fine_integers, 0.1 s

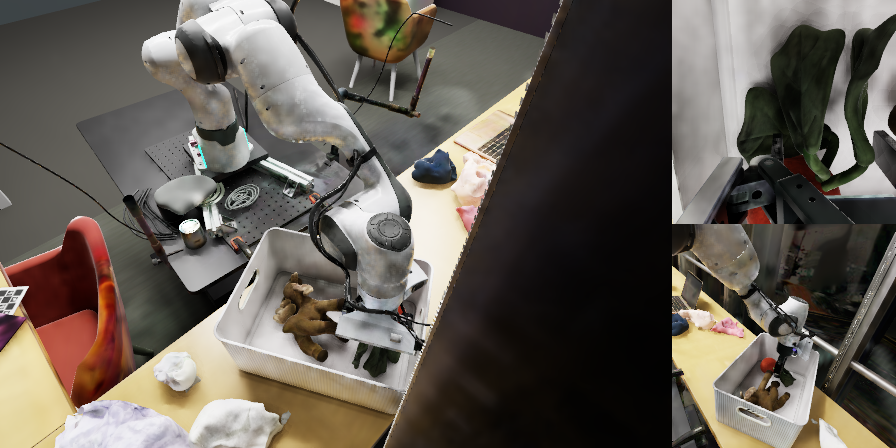R 714 -12 49, 0 1 -100, -80 -60 -1, 66. Camera 964 -311 827, -53 41 -74, 61 79 0
71358,-1222,4950,-28050,13990,5,6617

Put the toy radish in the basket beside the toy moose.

71118,-1369,9700,-28069,14011,39,6558
